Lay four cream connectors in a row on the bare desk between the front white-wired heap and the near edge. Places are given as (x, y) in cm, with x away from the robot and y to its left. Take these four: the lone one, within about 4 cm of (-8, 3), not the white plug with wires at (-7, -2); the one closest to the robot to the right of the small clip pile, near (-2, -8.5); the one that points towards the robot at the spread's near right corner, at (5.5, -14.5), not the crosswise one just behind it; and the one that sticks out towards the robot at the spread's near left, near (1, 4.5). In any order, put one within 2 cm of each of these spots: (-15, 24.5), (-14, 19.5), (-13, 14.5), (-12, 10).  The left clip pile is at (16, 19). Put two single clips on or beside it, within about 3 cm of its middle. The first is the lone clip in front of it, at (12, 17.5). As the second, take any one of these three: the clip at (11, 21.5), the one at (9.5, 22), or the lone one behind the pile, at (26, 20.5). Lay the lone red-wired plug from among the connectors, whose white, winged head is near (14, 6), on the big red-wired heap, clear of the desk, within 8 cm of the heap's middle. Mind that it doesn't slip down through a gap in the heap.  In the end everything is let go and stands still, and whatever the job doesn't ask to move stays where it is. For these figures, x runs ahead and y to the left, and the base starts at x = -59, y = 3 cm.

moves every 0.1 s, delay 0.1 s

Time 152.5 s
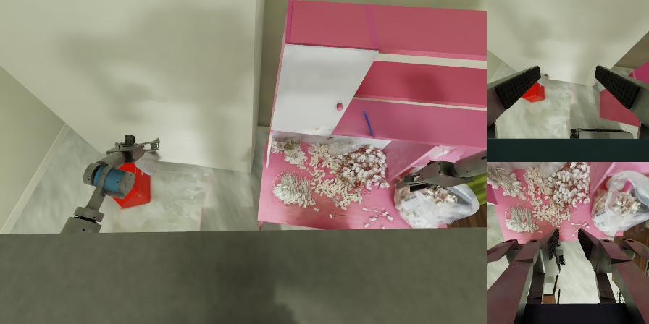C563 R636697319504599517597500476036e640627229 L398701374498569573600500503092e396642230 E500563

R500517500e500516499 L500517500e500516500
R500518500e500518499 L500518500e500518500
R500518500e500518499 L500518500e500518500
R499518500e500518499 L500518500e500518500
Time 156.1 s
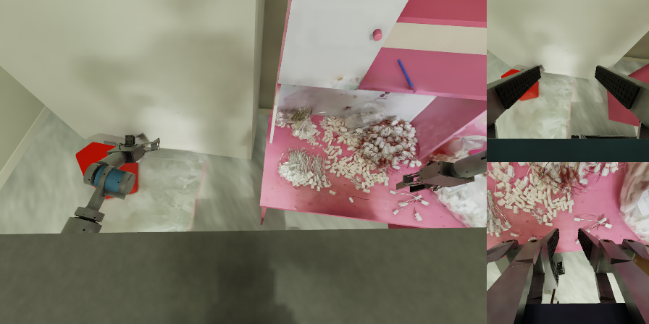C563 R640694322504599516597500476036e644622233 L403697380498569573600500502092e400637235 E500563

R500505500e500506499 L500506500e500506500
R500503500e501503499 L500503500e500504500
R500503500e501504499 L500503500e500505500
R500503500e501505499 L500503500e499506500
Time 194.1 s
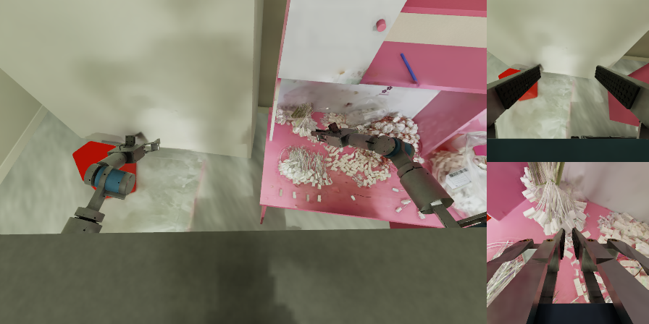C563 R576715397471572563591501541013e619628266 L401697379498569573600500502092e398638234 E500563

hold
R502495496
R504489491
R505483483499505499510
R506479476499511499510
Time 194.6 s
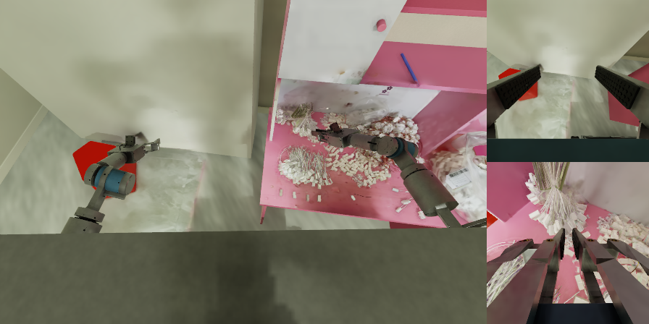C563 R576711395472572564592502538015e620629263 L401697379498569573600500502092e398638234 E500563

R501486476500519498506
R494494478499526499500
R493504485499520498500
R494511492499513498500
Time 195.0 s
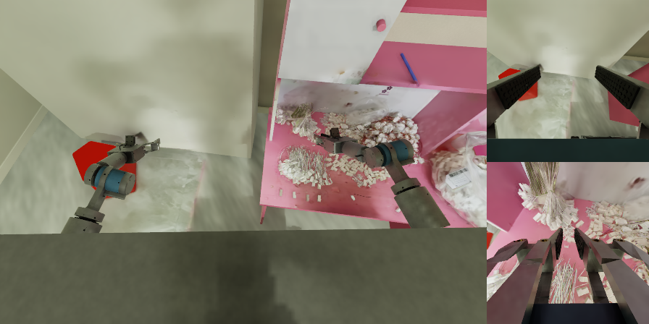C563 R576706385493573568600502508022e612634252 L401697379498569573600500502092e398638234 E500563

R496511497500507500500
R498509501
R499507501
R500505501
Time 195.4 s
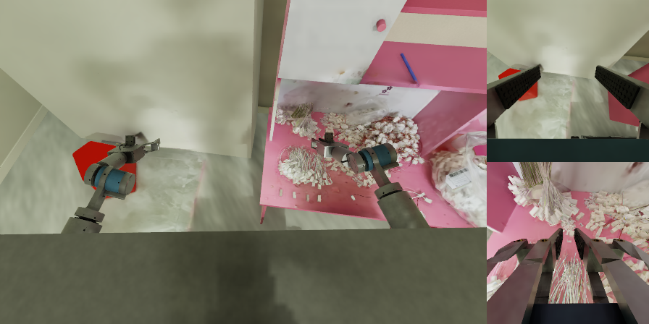C563 R575711384499574567600502499022e604636250 L401697379498569573600500502092e398638234 E500563

R500504501
R500503501
hold
hold
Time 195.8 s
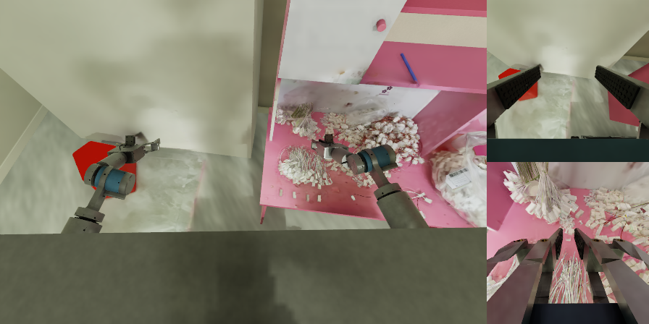C563 R576713383500574567600502499022e604636250 L401697379498569573600500502092e398638234 E500563

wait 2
R500507501
R500513502
R500512503
R499510503
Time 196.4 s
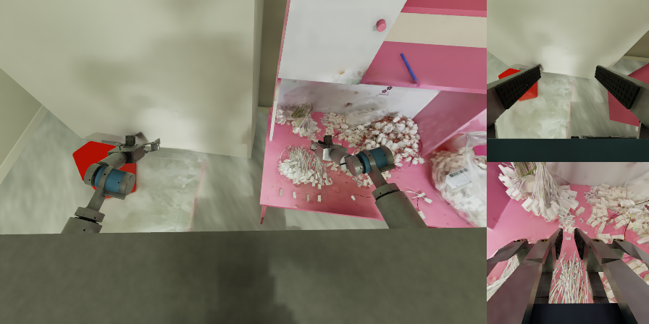C563 R576716384500574567600502499022e603636251 L401697379498569573600500502092e398638234 E500563

R499508502
R500506501500499499500
R500504501
R500503501
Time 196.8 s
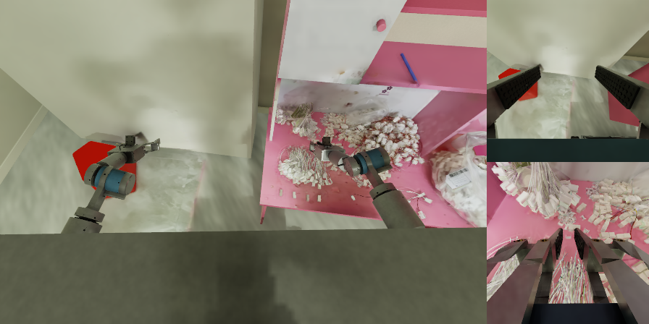C563 R576719385500574567600501499022e603636252 L401697379498569573600500502092e398638234 E500563

R500502500
R499502500
hold
R500502500
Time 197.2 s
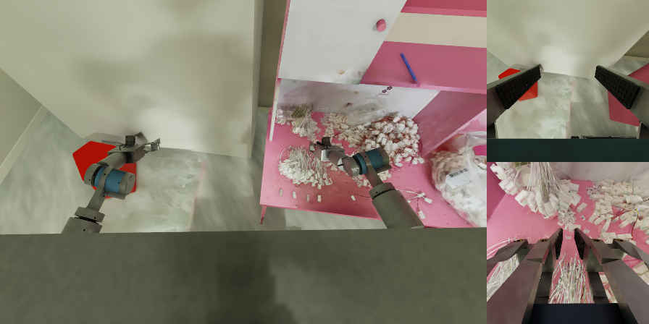C563 R576720385500574567600501499022e603636252 L401697379498569573600500502092e398638234 E500563

R500502500500500500487
R500501500500500500487
R500501500500500500492
hold
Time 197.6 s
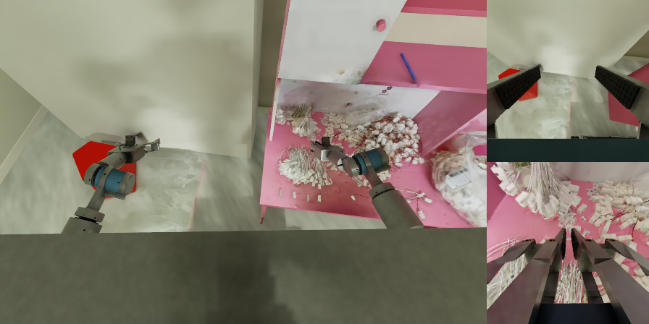C563 R576720386500573568600501500010e603636252 L401697379498569573600500502092e398638234 E500563

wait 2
R500492500
R500483500
R503478504500490500500
R506476510500479500500
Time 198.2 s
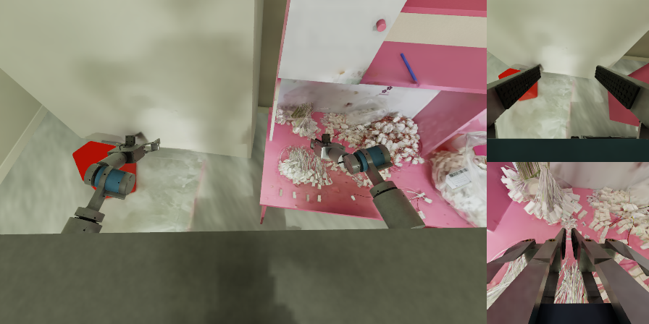C563 R574715386497574568600501504010e606635253 L401697379498569573600500502092e398638234 E500563

R510485513501475501500
R510491517501473502500
R507499514501485501500
R501504510500497502500
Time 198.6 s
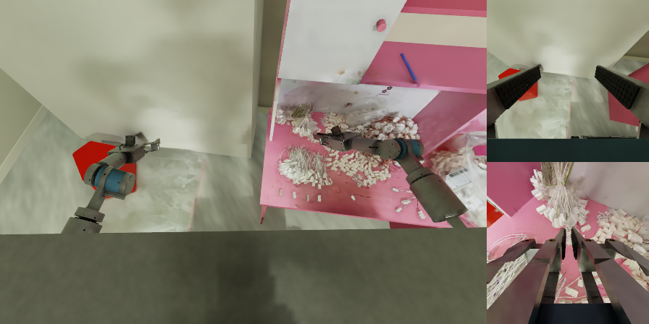C563 R577709391473573563592500539010e625629260 L401697379498569573600500502092e398638234 E500563

R498507504
R499504504
R499502502
hold
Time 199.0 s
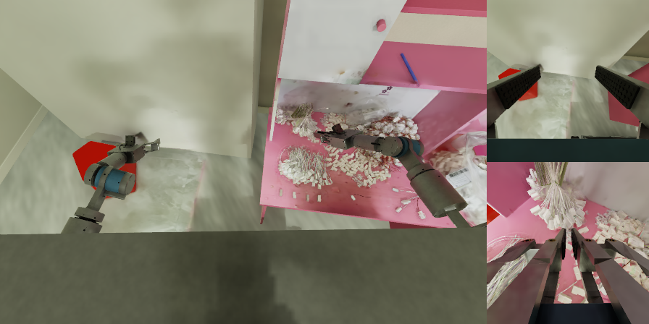C563 R577712393471573562591501541010e625627263 L401697379498569573600500502092e398638234 E500563

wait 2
R499505504
R498509507
R497507506
R497506505
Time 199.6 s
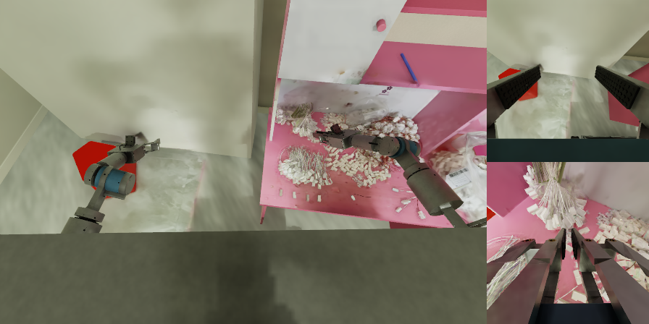C563 R577714394471573562591501541010e623627265 L401697379498569573600500502092e398638234 E500563

R498505504
R499503502
R499501501501500500505
R499501501501500500505
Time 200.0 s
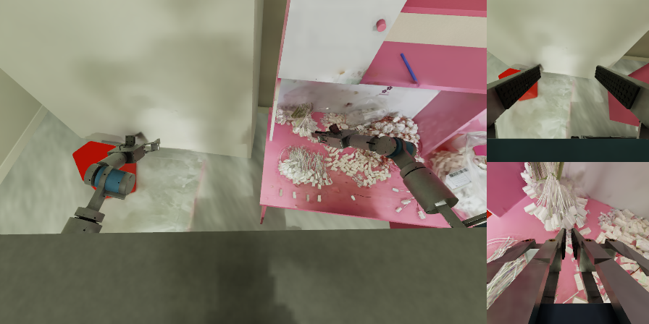C563 R576716396471573562591501541010e621627266 L401697379498569573600500502092e398638234 E500563

hold
hold
hold
hold
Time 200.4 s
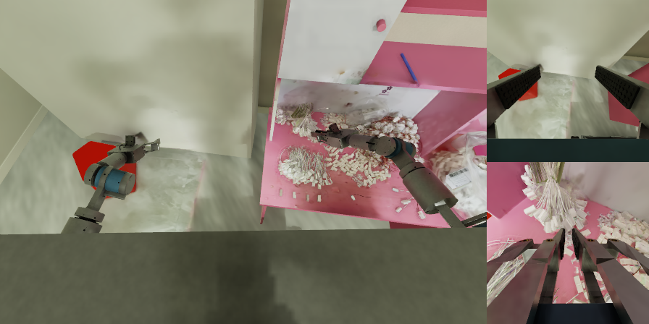C563 R576715396471572563591501541013e622628266 L401697379498569573600500502092e398638234 E500563

R503494494
R505487489
R514483481498507501515
R521479475497514503515
R528486477497521503509
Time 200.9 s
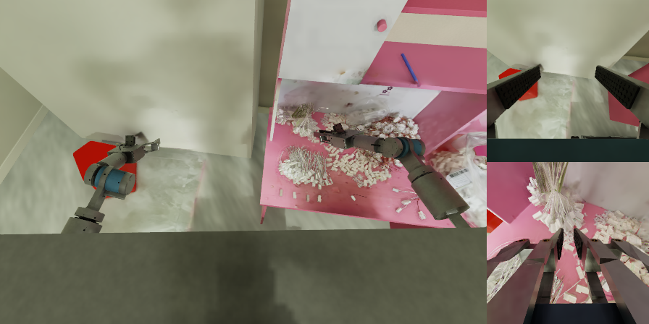C563 R579708391474572564594504533022e625628260 L401697379498569573600500502092e398638234 E500563

R531493479496528505500
R530494480495529506500
R530495481495529506500
R529496482495529506500
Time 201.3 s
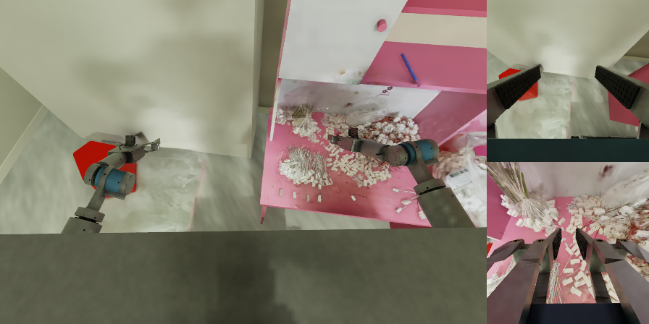C563 R593704382495576565599514491027e622632249 L401697379498569573600500502092e398638234 E500563

R528498481495529506500
R519507490497519504500e476506498
R510517499499509502500e484504502
R505516502499504501500
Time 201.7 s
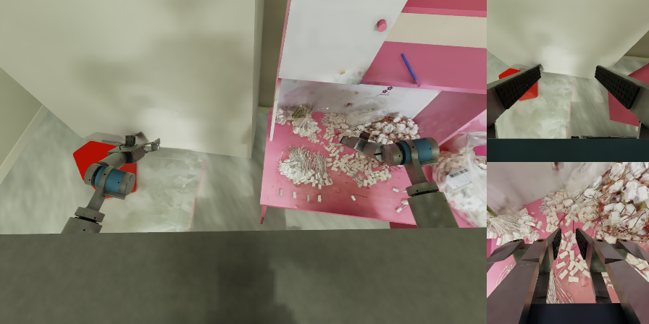C563 R603706376511580559588520457027e612635247 L401697379498569573600500502092e398638234 E500563

R502511503
R501508503
R500506502
R500504501
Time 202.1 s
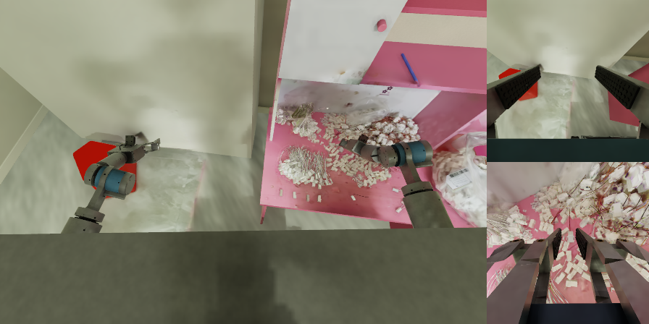C563 R604711376512581558587520455027e611635247 L401697379498569573600500502092e398638234 E500563

R501503501
R501502500
hold
hold
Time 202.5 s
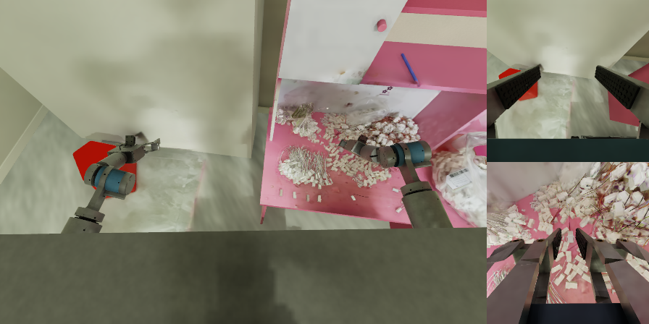C563 R604712376512580558587520455027e611635248 L401697379498569573600500502092e398638234 E500563

hold
R501507502
R502514503
R501514503
R501511503
R501508502
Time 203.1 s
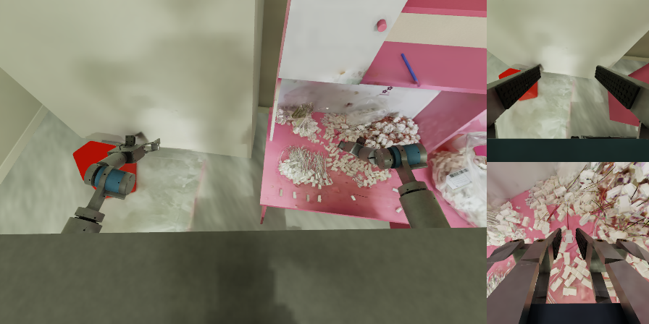C563 R605717377512580558587520455027e610635249 L401697379498569573600500502092e398638234 E500563

R501506501
R500504501
R500503501
R500502500
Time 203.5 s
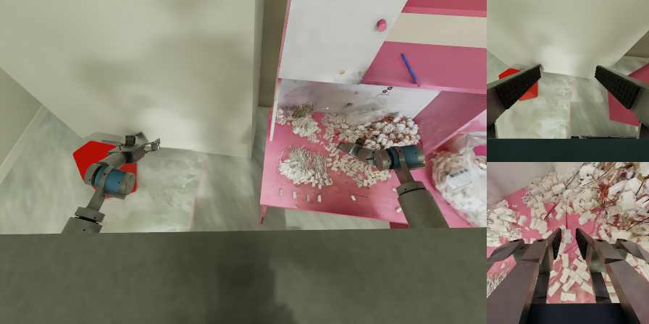C563 R605719378512580558587520455027e610635249 L401697379498569573600500502092e398638234 E500563

R500501500
R500502501
hold
R500501500501500500489
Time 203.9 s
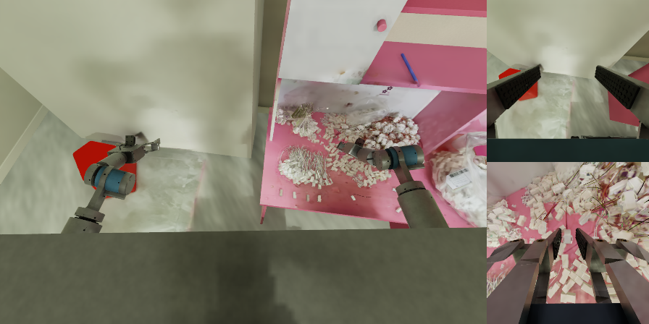C563 R605718379512580559587520455027e610635250 L401697379498569573600500502092e398638234 E500563

R500500500500500500489
R500500500500500500493 B500500500
R500502501
hold
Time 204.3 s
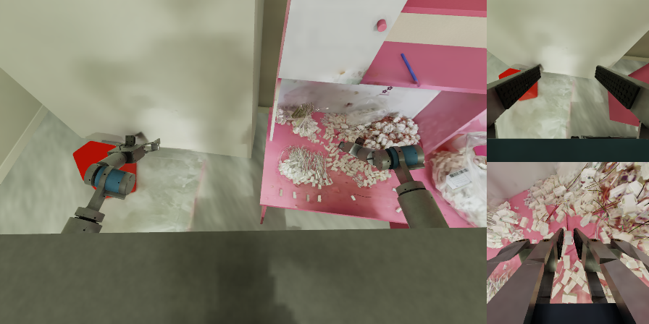C563 R605718379512580559587520455019e610635249 L401697379498569573600500502092e398638234 E500563

hold
hold
R500493500
R500486500
R500484500
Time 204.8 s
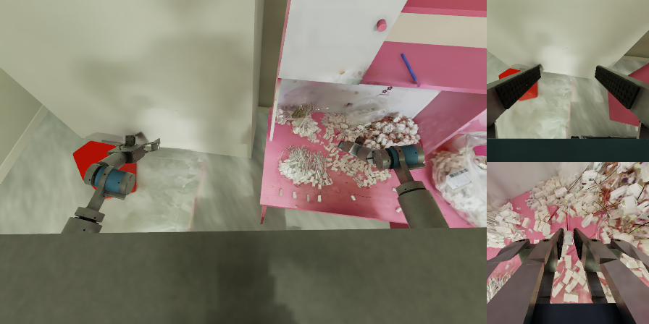C563 R604716379511579560587521456019e610635249 L401697379498569573600500502092e398638234 E500563

R501483500
R501490500
hold
hold
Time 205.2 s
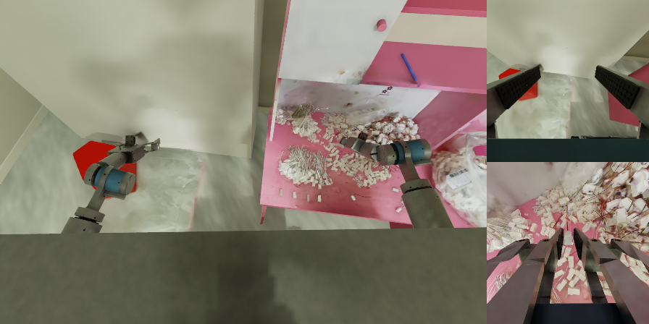C563 R604711379511579560587521456019e611635249 L401697379498569573600500502092e398638234 E500563

hold
R500493500
R500485500
R502472499
R504461499
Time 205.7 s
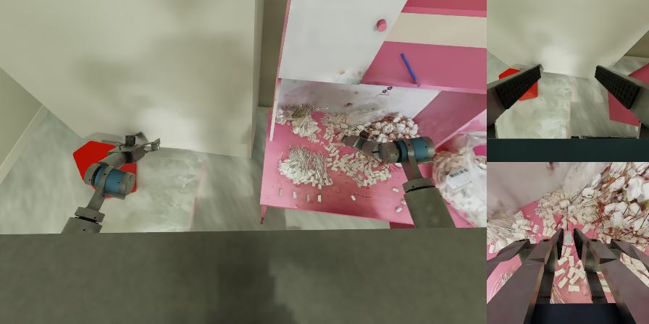C563 R605706379511580560587521456019e612635249 L401697379498569573600500502092e398638234 E500563

R523469493
R542481486499499500500
R552491483
R554499482
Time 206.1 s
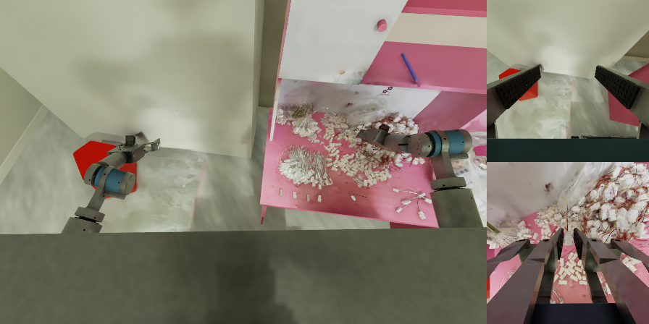C563 R617694375511580559588520457018e621632246 L401697379498569573600500502092e398638234 E500563

R551502483
R547501485
R535501488
R525500491e508496490
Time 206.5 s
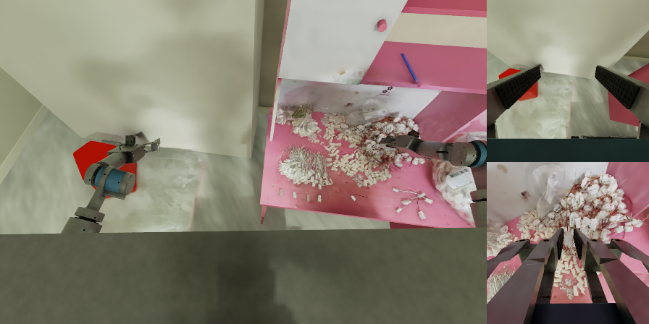C563 R638694369511580559588520456018e632628238 L401697379498569573600500502092e398638234 E500563

R515500495e503499494
R508501497
R503501499
hold
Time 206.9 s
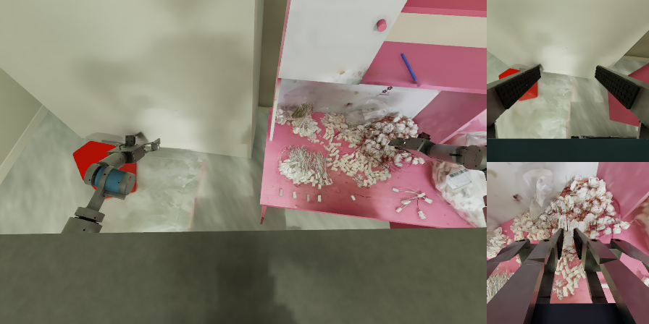C563 R643694367511580559588520456018e635627236 L401697379498569573600500502092e398638234 E500563

hold
hold
R506501504
R511502509
R517504515
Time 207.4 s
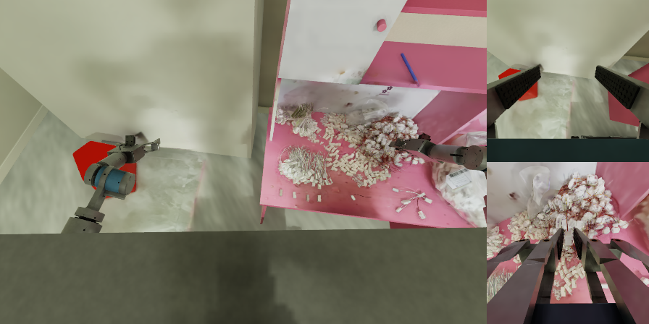C563 R645696367511581558588520456018e635627237 L401697379498569573600500502092e398638234 E500563

R521506520
R515509516
R508512511
R504511507
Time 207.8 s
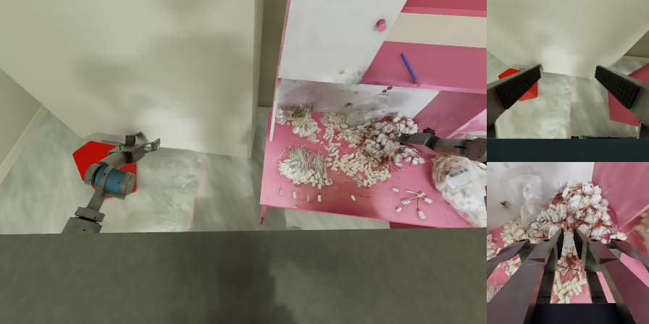C563 R653699374511580558588520456018e636626243 L401697379498569573600500502092e398638234 E500563

R502508504
R501505502
R500503502
R500502501500500500512
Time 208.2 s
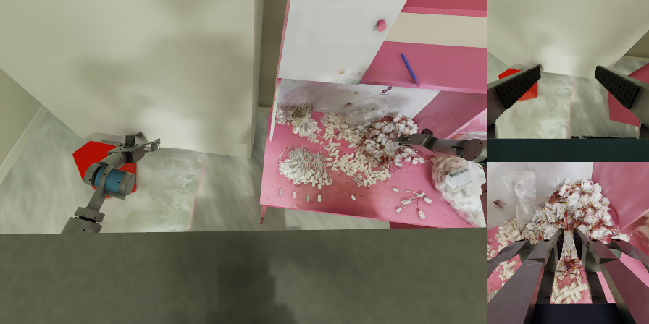C563 R654702375512580558588520456018e635626245 L401697379498569573600500502092e398638234 E500563

R499501500500500500512
R499501500500500500508
hold
hold
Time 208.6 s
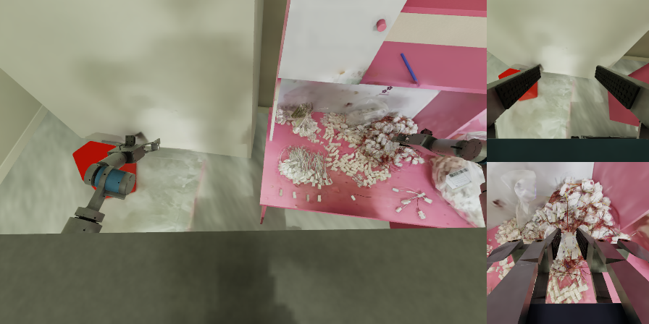C563 R653702375511580558588520456029e635626245 L401697379498569573600500502092e398638234 E500563

hold
R499495496
R499489492
R497479485
R496472478
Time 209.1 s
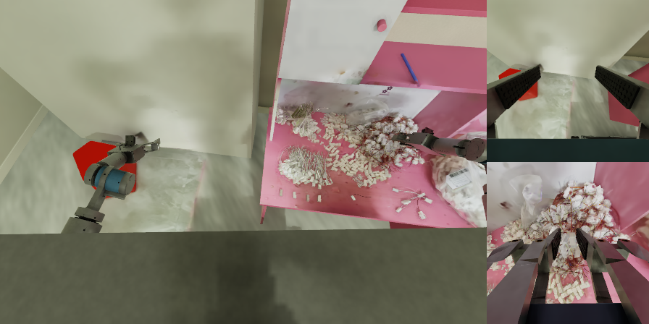C563 R652698374511580559588520456029e636626242 L401697379498569573600500502092e398638234 E500563

R497473478
R497474480
R498482485
R499490491
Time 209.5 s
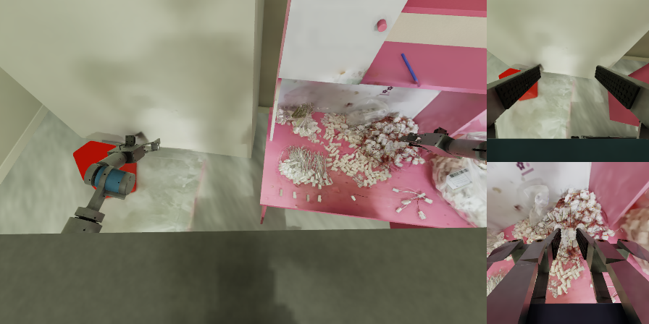C563 R650686365511580559588520456029e640624235 L401697379498569573600500502092e398638234 E500563

R500496496
hold
hold
hold
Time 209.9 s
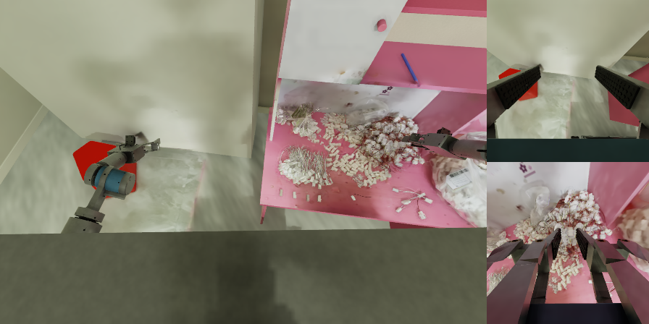C563 R650684364511580559588520456029e641623233 L401697379498569573600500502092e398638234 E500563

hold
hold
hold
hold
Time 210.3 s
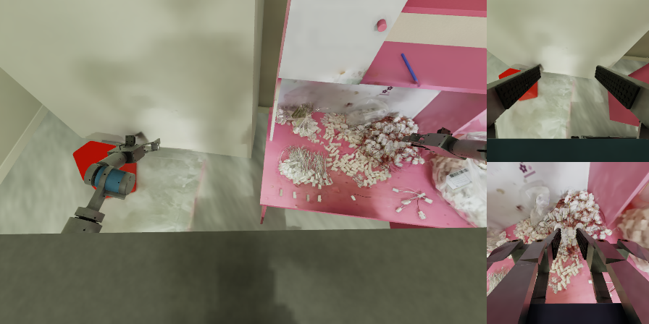C563 R650684364511580559588520456029e641623233 L401697379498569573600500502092e398638234 E500563

hold
hold
hold
hold
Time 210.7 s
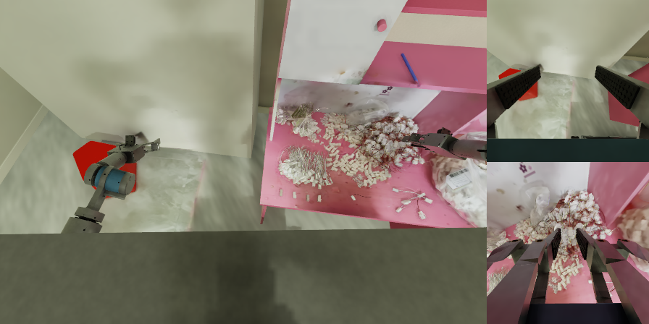C563 R650684364511580559588520456029e641623233 L401697379498569573600500502092e398638234 E500563

hold
hold
hold
hold
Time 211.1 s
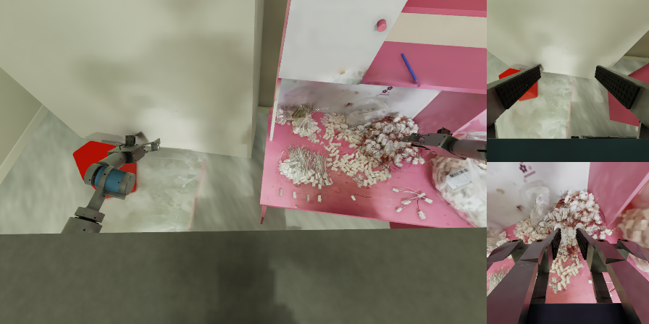C563 R650684364511580559588520456029e641623233 L401697379498569573600500502092e398638234 E500563

done
